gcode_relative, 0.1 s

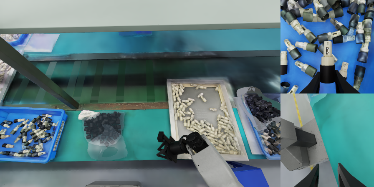R 417 -347 88, -15 68 -72, 82 -33 -48, 27. L 498 526 103, 10 -51 -85, -99 -15 -3, 22. Camera 398 -261 806, 45 1 -89, -1 -100 -2

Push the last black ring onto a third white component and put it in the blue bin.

T1 G91 G1 X0.0 Y0.0 Z0.0 A0.0 B0.0 C0.0 S28.0
T2 G91 G1 X0.6 Y7.4 Z-14.9 A0.1 B0.0 C0.3 S17.3
